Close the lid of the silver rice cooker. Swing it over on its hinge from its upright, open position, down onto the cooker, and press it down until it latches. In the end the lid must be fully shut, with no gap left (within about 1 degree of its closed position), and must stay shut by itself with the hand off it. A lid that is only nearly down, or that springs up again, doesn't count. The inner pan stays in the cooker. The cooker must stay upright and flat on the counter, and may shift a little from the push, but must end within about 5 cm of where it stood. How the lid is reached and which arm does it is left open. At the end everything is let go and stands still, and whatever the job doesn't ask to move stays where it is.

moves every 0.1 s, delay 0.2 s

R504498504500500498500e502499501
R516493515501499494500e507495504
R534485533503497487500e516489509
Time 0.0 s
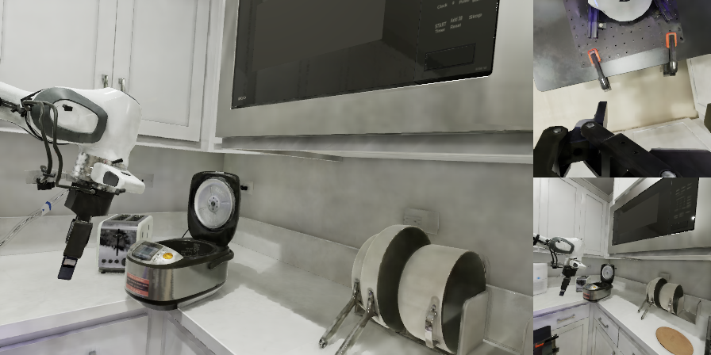C501 R410557401481597485454504589087e330482336

R553473556505494480500e526482516
R566462580507492474500e537475525
R572451606510490471500e546470534
R553462584506492479500e539475530
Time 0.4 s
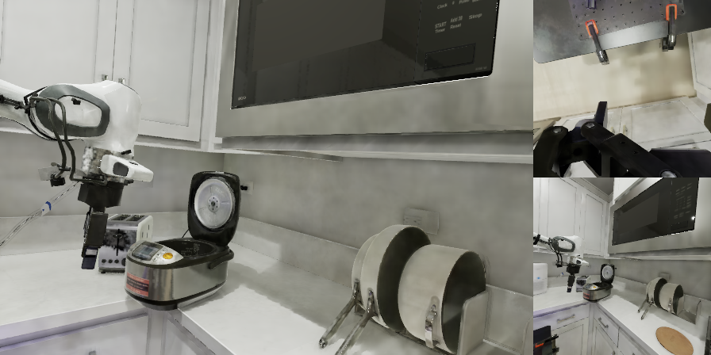C501 R419553410495599491451506587087e333480337

R548456601509490478500e543475537
R543447623514487476500e545477543
R533457600512490481500e535483535
R521449618515487481500e538484541
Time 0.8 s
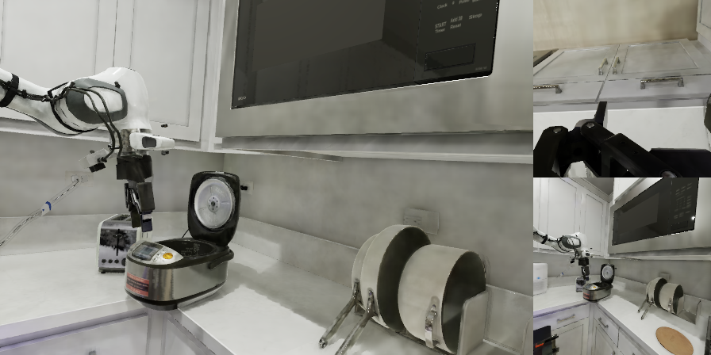C501 R435540438521598503444510582087e343474344

R509442635519484480500e540486547
R506453608516488484500e532489538
R491449618518486486500e533491544
R479445623521484487500e532494547
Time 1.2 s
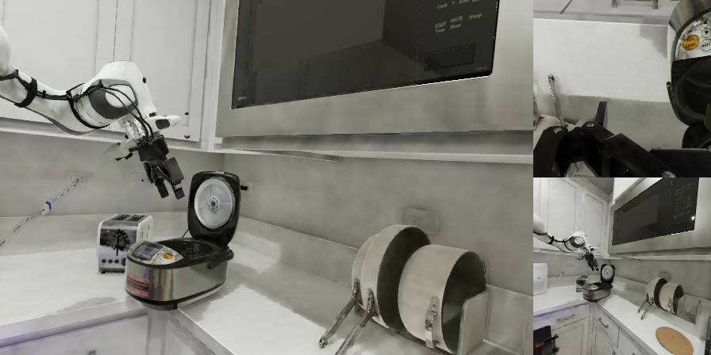C501 R441524472539589524434509575087e352470353

R483456595517487490500e525496537
R473456595517487491500e524498539
R469458589517487492500e522500538
R467458583517487493500e519501536
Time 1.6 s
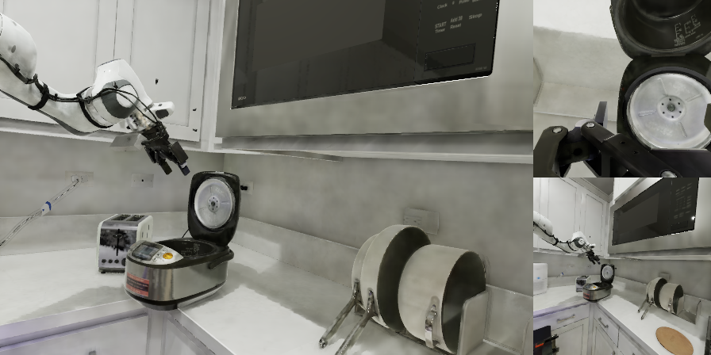C501 R435510503544577546424505565087e360468363

R473468564513490496500e516501530
R486480540508495498500e511501521
R498488522504498498500
R503492512503500498500
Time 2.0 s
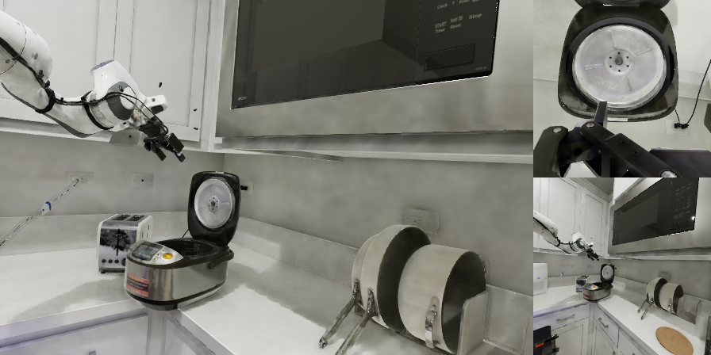C501 R425501523542567561417501556087e364468370

R503493508
R502494507
R502495506
R502496505
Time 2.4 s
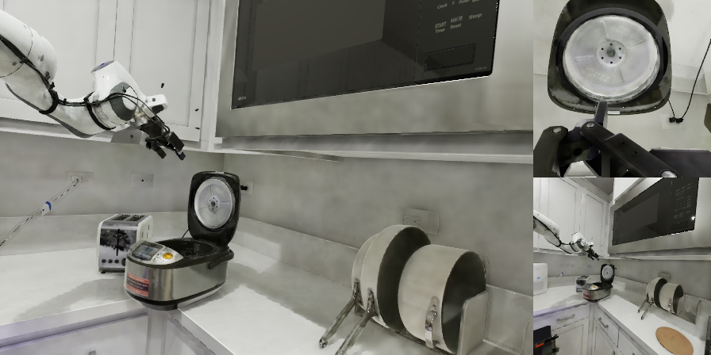C501 R424499527542565564416500554087e365468373

R502498504
R501499502
hold
hold
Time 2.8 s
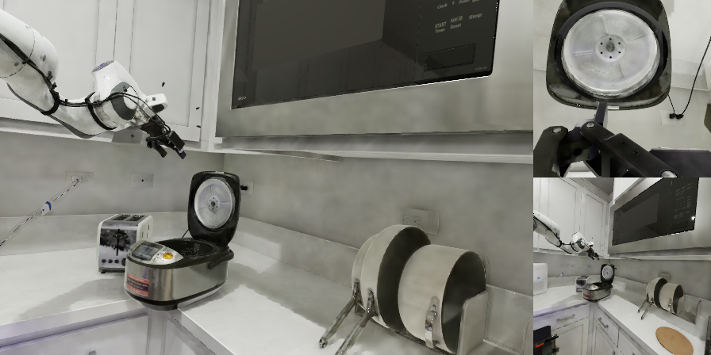C501 R425498529542564565416500555087e366468373

hold
hold
hold
hold
hold
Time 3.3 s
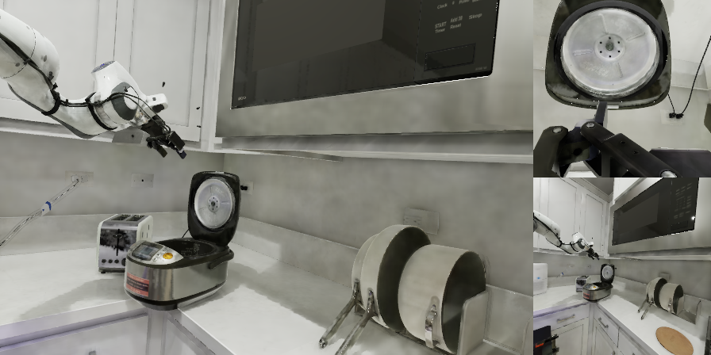C501 R425498529542564565416500555087e366468374

hold
hold
R506500510500499500460
R513501520501499500460
R520502533502499499460
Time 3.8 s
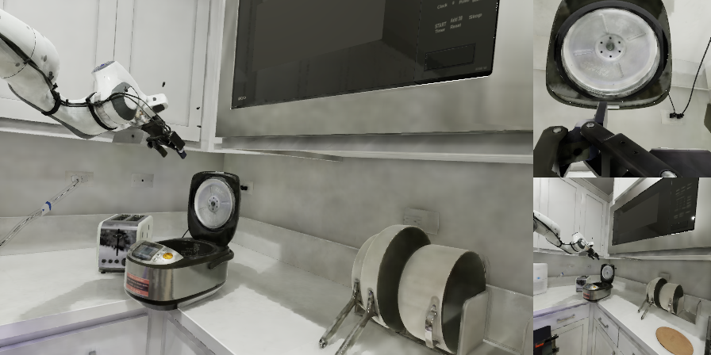C501 R425498529542564565416500555086e366468374

R526503543502499499460
R521504538501499499460
R522503541502499500460
R522501543502499499460
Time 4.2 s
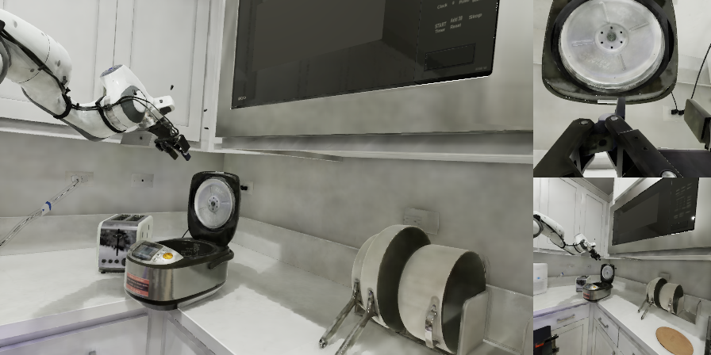C501 R430498535543562566416501554052e370469379

R519500539502499499462
R521500542502499499471
R522500545503499499480
R521499542503499499490
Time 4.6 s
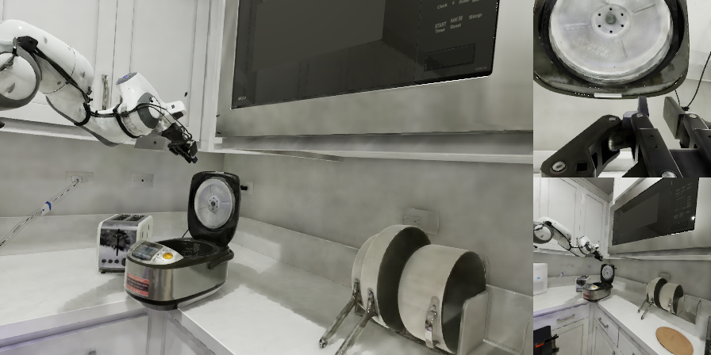C501 R436499544543561567416501554015e376472389

R522500545
R523501548503500499500
R520501544
R520507545
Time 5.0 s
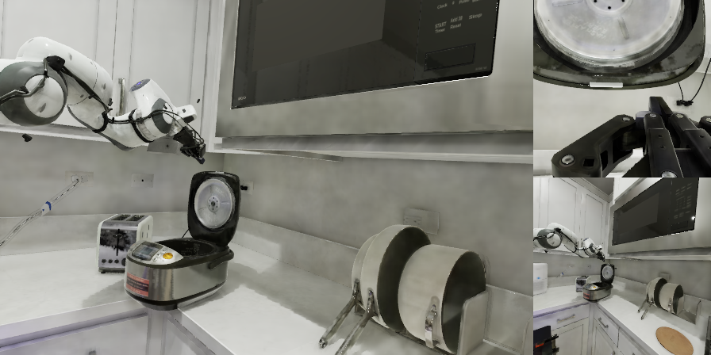C501 R443499554544559568416500554000e382476398

R519513546
R512511536
R509517534
R508521531497499498500
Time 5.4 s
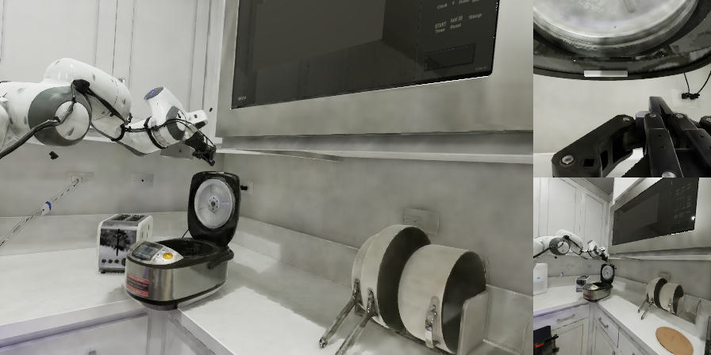C501 R451501564544556570416498554000e388483408

R504525524497499498500
R501528518497498498500
R493525505496498498500
R486518494496498498500
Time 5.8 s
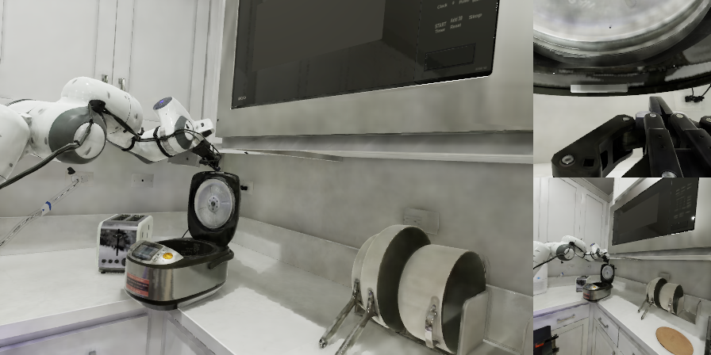C501 R455507571543557570416497555000e392490415

R477513478494499499500
R469513465493499501500
R471513464493499501500
R468515456491500503500
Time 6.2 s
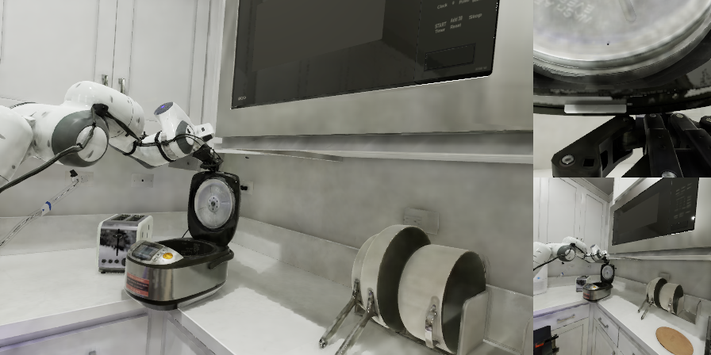C501 R455510572543557570416498554000e393491416

R467518449489500504500
R469519448489500506500
R467523443487501507500
R465526440485500507500
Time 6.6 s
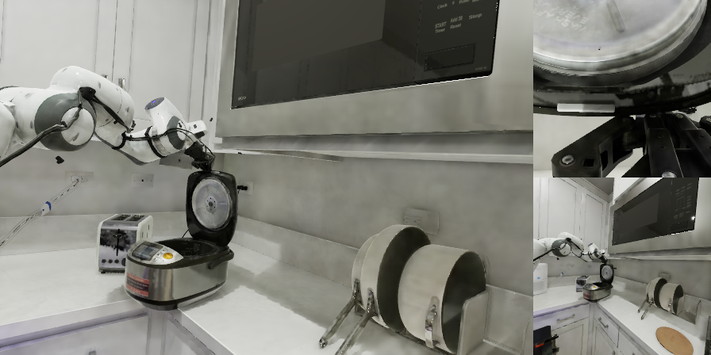C501 R447510565542560568415499553000e388483408

R465527440484499507500
R465531440484499507500
R465534440484498507500
R466535441485498506500
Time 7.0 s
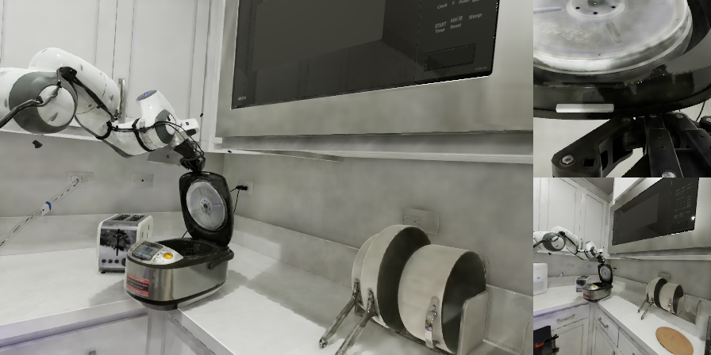C501 R441512555539567563416498554000e384478401

R467539442484498507500
R468543443483498508500
R470543445483498508500
R472542448484498508500
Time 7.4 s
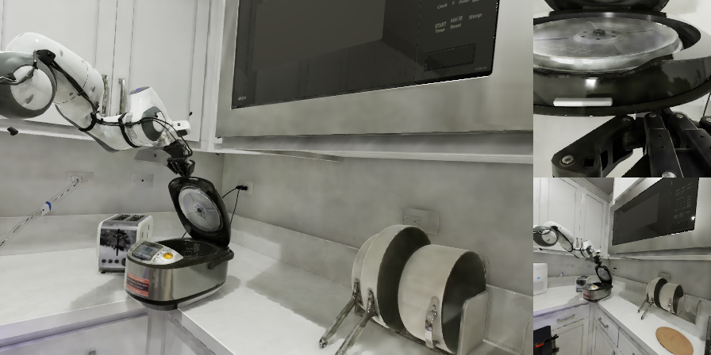C501 R433519542534576555416498555000e378473392

R473542450485498507500
R475540453486498507500
R476542455485498507500
R476544457484498508500
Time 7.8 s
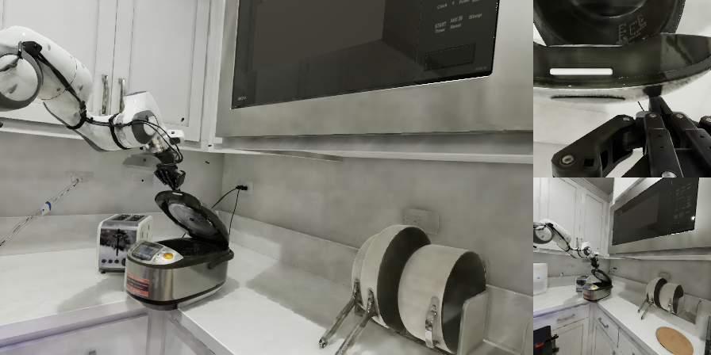C501 R426530532528585545417499555000e375471388

R479539462486498508500
R480541465486497508500
R481543467487497509500
R482543471488497508500
